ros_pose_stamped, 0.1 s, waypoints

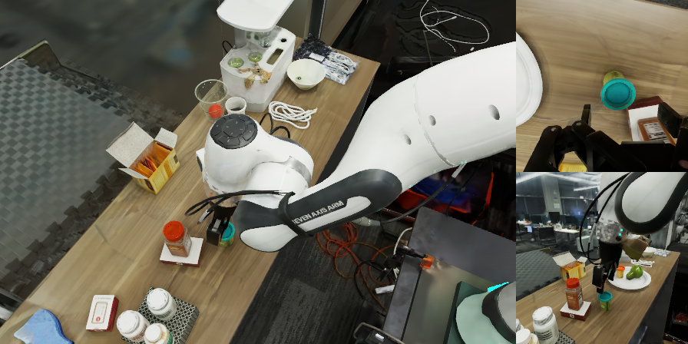R 617 121 101, 12 2 -99, -19 98 0, 75. Camera 372 400 851, 27 -48 -83, -87 -49 0
pose: {position: {x: 0.6170, y: 0.1209, z: 0.1009}, orientation: {x: -0.094, y: 0.994, z: 0.005, w: 0.062}}
gripper: {position: 0.0752}

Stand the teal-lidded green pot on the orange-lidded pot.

pose: {position: {x: 0.6211, y: 0.1219, z: 0.0595}, orientation: {x: -0.100, y: 0.993, z: 0.006, w: 0.056}}
